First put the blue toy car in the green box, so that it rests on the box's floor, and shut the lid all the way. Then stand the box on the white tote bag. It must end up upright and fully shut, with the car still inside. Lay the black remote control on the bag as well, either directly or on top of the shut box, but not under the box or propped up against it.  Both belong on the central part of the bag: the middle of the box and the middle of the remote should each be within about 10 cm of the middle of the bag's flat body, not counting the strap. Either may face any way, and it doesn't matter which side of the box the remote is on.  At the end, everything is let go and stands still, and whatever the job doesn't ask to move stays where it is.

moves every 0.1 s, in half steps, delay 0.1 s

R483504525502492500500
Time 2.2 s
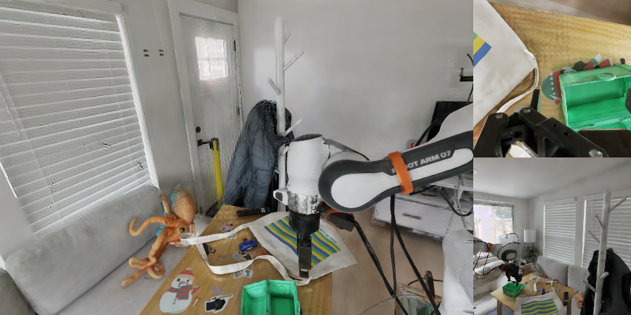C521 R537627363498599486477486404088e648535332

R467508549504484499500
R460510562504480499500
R449512580506476500493
R442514591506474500493
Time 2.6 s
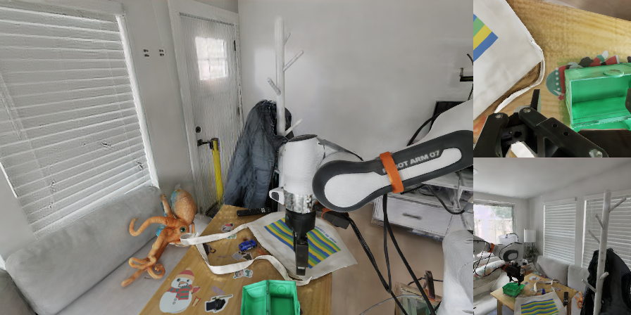C521 R534628367499599487483487402086e645534334

R436514597507472498495
R446510581507478498500
R444508583507476498500
R443508587508474500500
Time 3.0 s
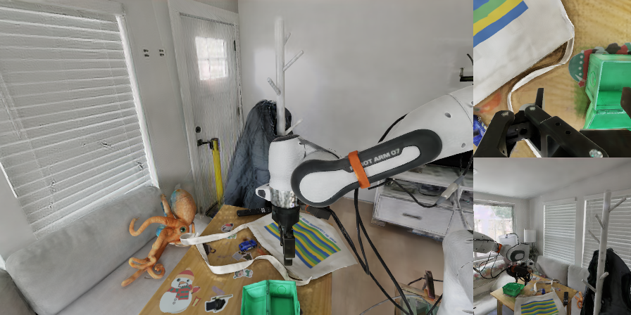C521 R528631378500599489495489401080e634533339

R439508594508472500500
R451506580508476500500
R448508584506476500493
R445510587508474500493
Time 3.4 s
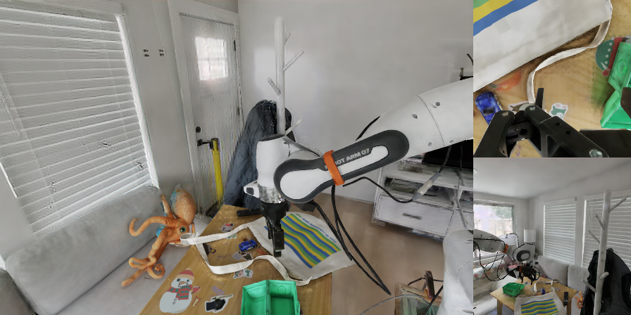C521 R521632388501600492507492401079e625533343

R439510596508472500495
R448508582508478500500
R447508586508476500500
R447508586508476500500
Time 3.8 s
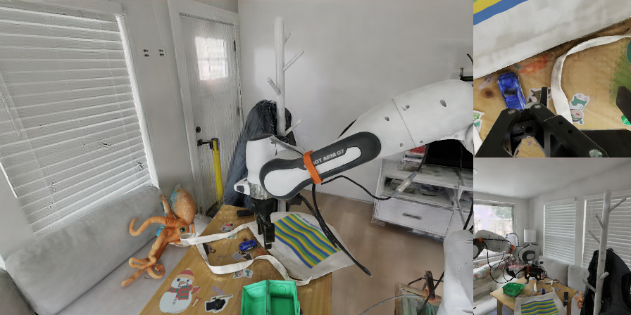C521 R514634397501600494518494402073e616534347

R447506586508474502500
R451506580508478502500
R462504562506484501500
R468502554506486500493
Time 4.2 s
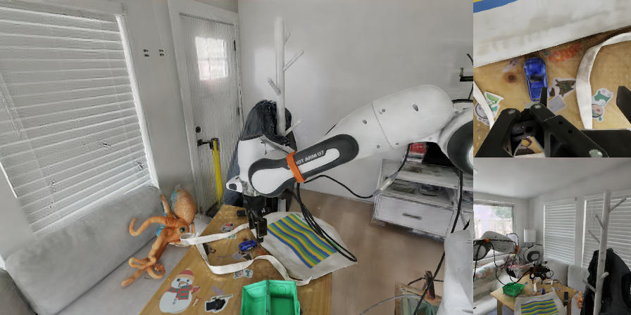C521 R508636407501600496528496404073e609536351

R471500548506486500493
R474498545506486501500
R477498544504488501500
R480498540504490501500
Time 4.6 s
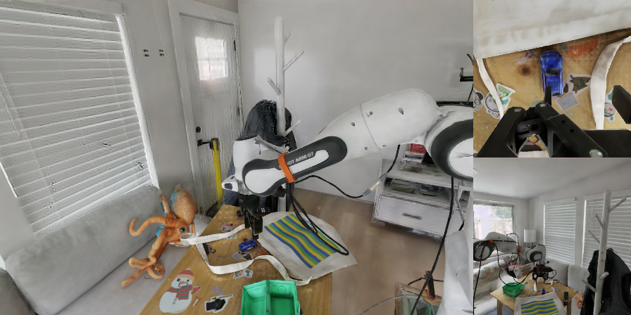C521 R505637411501600498534498406066e605538353

R480498538504492501500
R481498536504492501500
R483498535504492501500
R486498532504494501500
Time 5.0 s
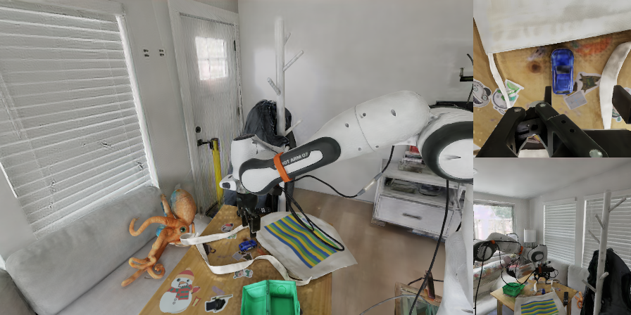C521 R503638414500600498537498407066e603539355

R489496528504494501500
R490496522
R491494520
R493494519
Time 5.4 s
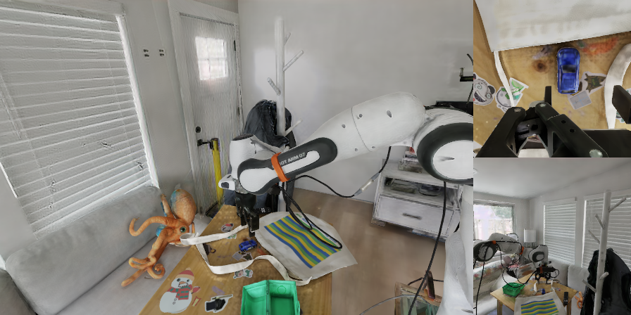C521 R502638415500600499538499408066e601540356

R493494519
R496496516
R497498512
R499500506
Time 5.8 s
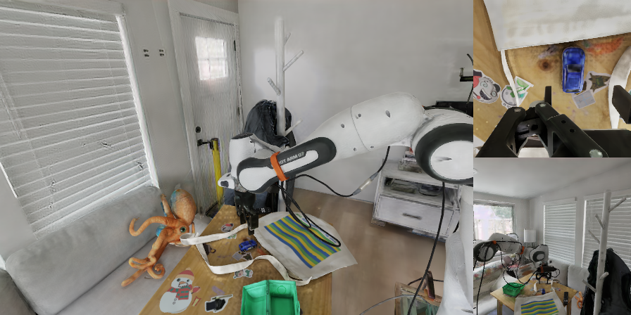C521 R502637417500600500539500408066e601540356

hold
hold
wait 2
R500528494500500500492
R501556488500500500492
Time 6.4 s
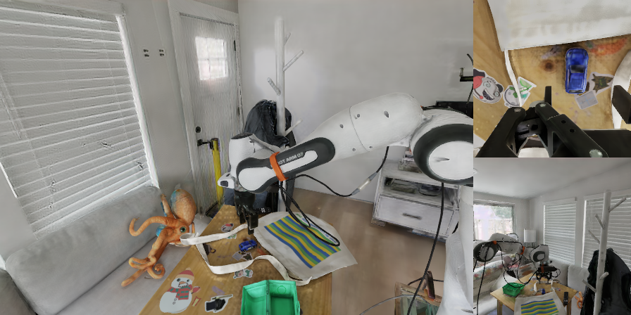C521 R501637418500600500539500408064e600540356

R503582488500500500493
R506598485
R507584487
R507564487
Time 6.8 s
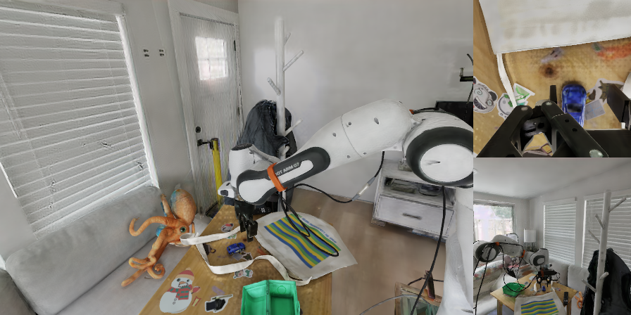C521 R501648418500600501540500408056e598542357

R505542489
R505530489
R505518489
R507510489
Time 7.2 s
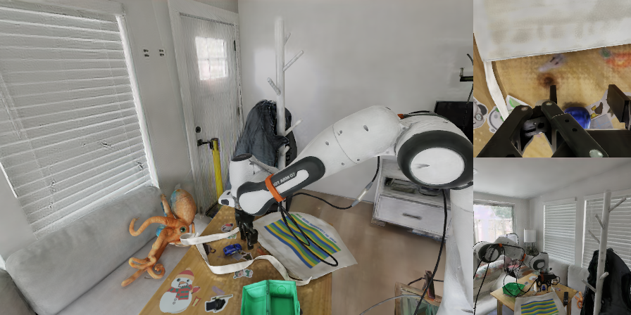C521 R501655418500600501540501408056e595543359

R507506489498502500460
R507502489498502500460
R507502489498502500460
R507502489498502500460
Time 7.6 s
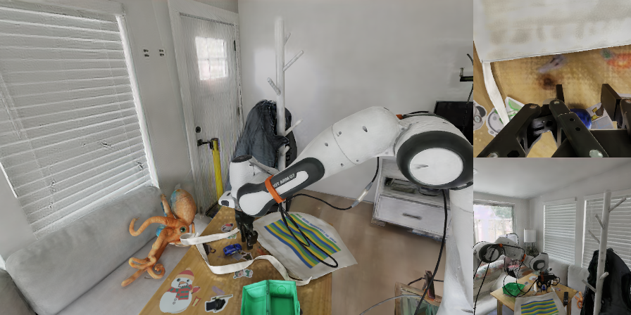C521 R501656418500600501540501408039e595543359

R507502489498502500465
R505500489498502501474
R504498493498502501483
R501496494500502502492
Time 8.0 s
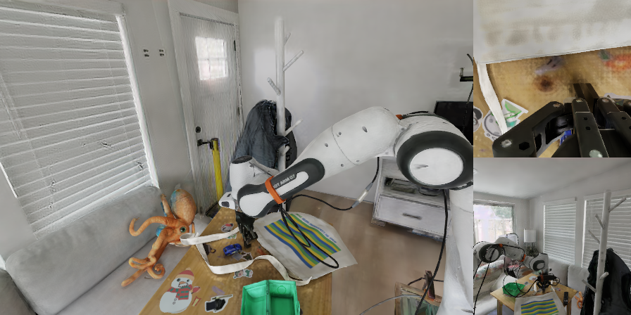C521 R501656417501600500540500408004e595543359

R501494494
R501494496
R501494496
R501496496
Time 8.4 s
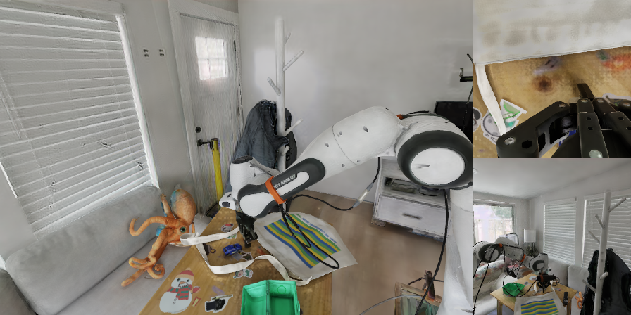C521 R502656417501600500540500408000e595543358

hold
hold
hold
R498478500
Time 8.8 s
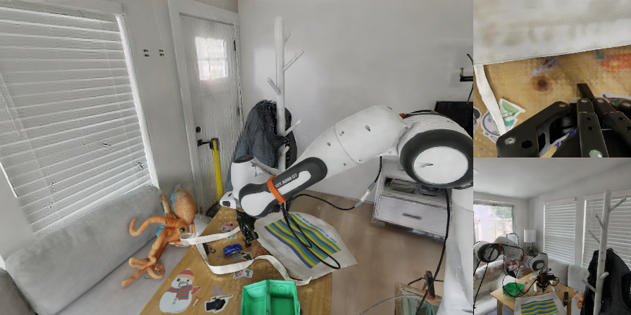C521 R502656416500600500539500408000e596542358

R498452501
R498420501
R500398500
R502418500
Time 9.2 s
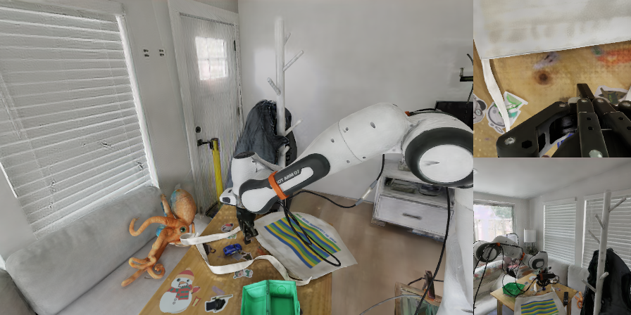C521 R501650416499600501539501408000e598541357

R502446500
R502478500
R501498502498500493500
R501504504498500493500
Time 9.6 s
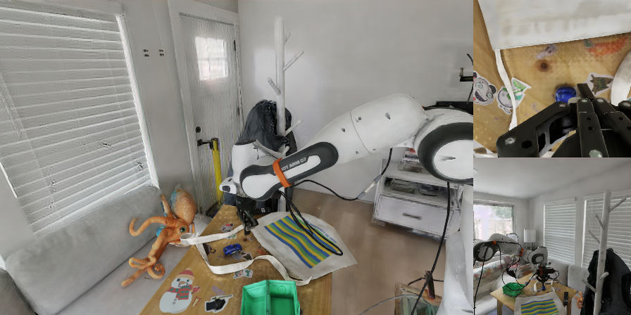C521 R502641416497600501539502408000e602539355

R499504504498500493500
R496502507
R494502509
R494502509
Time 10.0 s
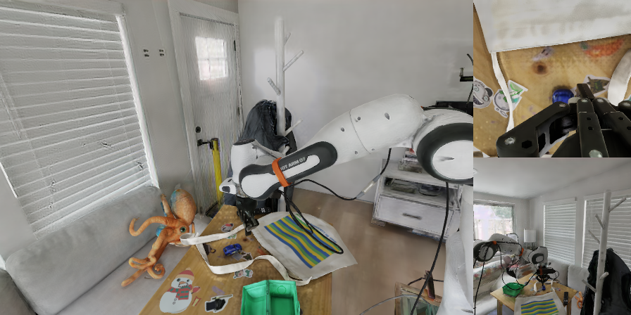C521 R502641415500600499539500408000e601540356

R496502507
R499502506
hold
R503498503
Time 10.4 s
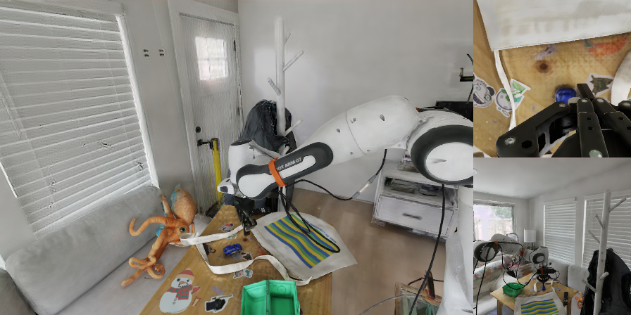C521 R501642416500600499539499408000e599541356

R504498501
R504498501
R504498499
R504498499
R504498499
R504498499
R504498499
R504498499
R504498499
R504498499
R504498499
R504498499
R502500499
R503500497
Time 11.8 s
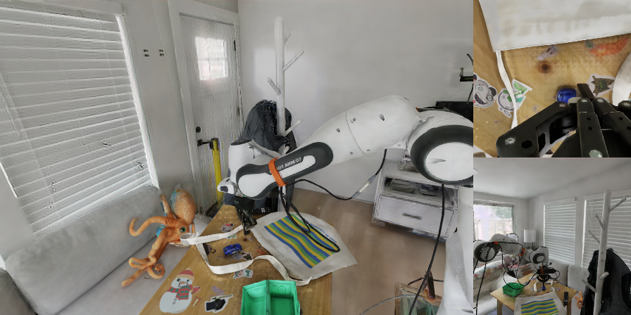C521 R501641417500600500539499408000e599541357

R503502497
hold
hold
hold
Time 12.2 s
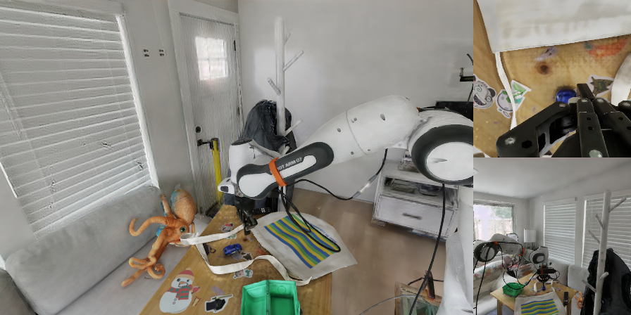C521 R502642416501600499539499408000e600540356

hold
hold
hold
R498500500502500500540
R498500500502500500540
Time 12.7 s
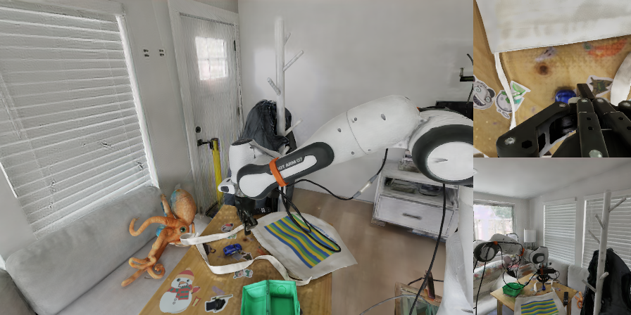C521 R502642416501600499539499408002e600540356

R498500500502500500540
R496500499500500502540
R496500499500500502536
R496500501500500502527
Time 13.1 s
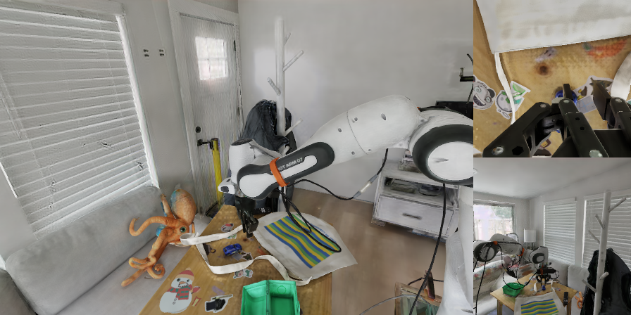C521 R502641416501600500539499408033e600540356

R496500501500500502519
R498502501500500502511
R498502500
hold
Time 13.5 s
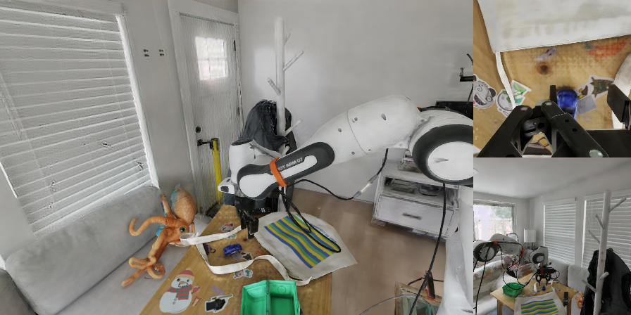C521 R502641416500600500539500408056e600540356

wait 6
R471504491
R442508483500504500500
R419516478
R400524479500506500500
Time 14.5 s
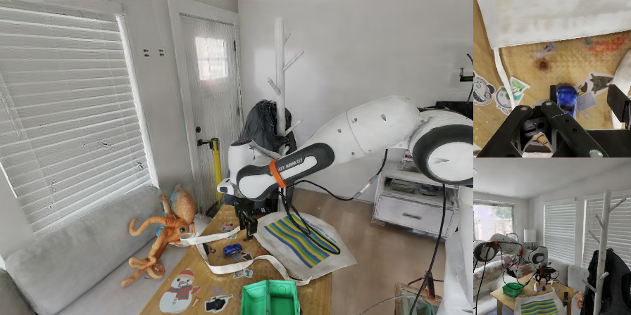C521 R500641415500600500539500408056e599541356

R416550489
R436572500
R459576508
R471568509
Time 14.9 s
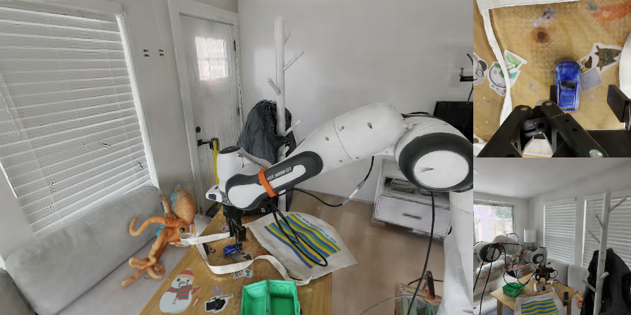C521 R491647411499600501538501407056e593544357

R477552509
R480540507
R482526506
R484516504
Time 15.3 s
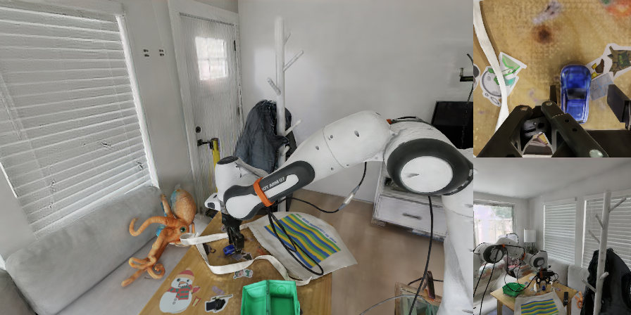C521 R489654412500600501538501407056e589546359

R485512502498502500460
R487510503498502500460
R487510503498502500460
R487510503498502500460
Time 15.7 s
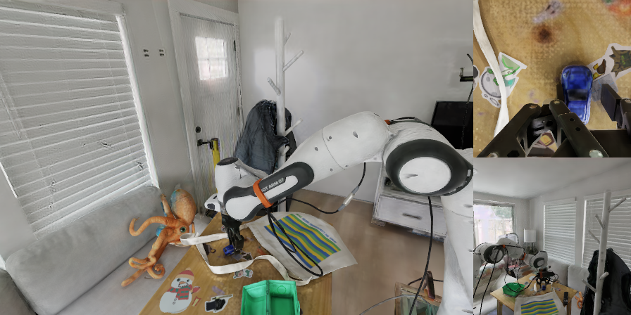C521 R489655412500600501538501407039e589547359

R486508505498502500465
R489508503498502500469
R493508502499502498469
R498508501499500498469
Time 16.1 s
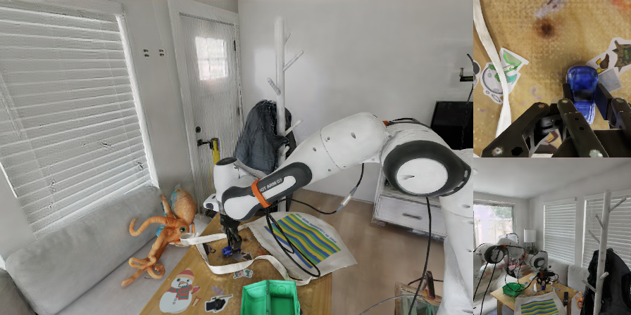C521 R487655412499600501537501407031e588547359

R503508503
R508508502
R510508502
R508508502
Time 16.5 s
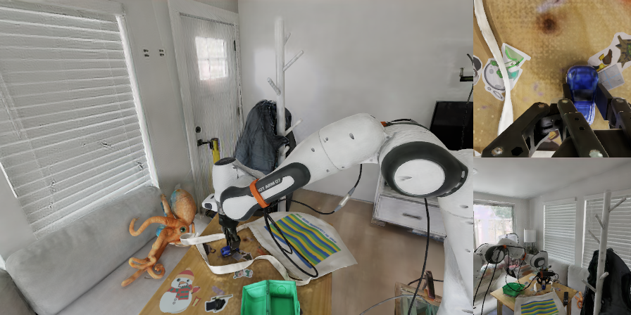C521 R486655413499600501537501407031e587548359

R508484500
R508458500
R508426500
R506398500
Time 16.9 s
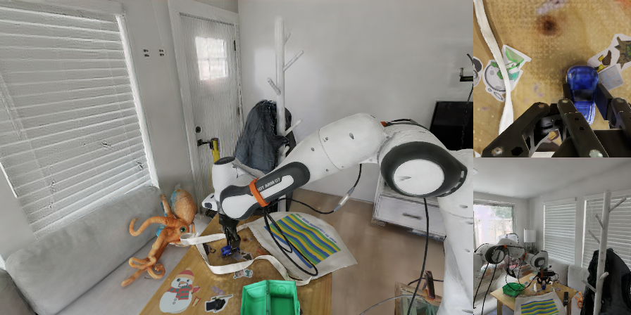C521 R487654413500600500536500407031e588548360

R509410498
R512430495
R516458494
R516476494
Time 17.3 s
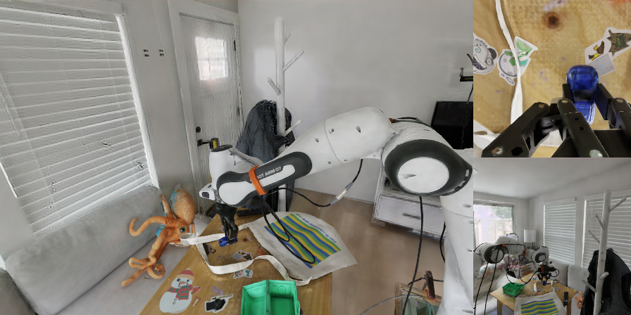C521 R485644413500600500536500407031e589547359

R516482494
R516482496
R514482495
R513484497
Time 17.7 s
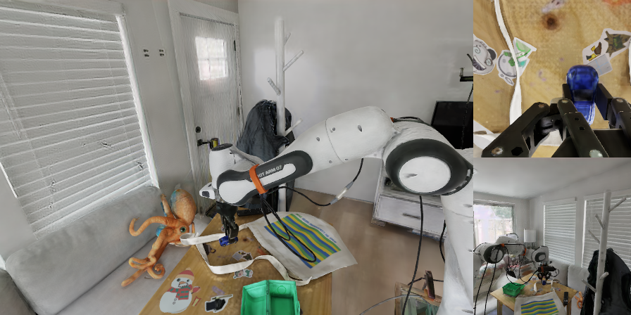C521 R486643413500600499536499407031e589546359

R511488499
R509496498
R506502500
R506506501
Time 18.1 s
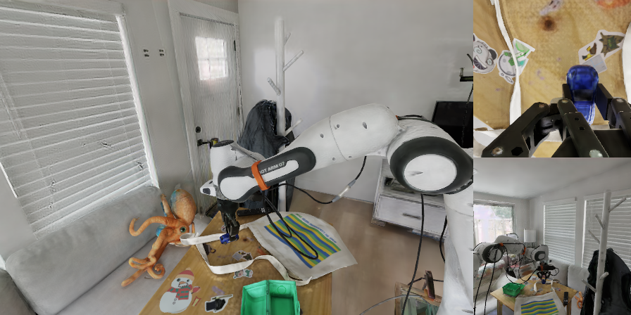C521 R487641412500600499536499407031e591545358

R503506503
R501504504
R497500503
R495500503
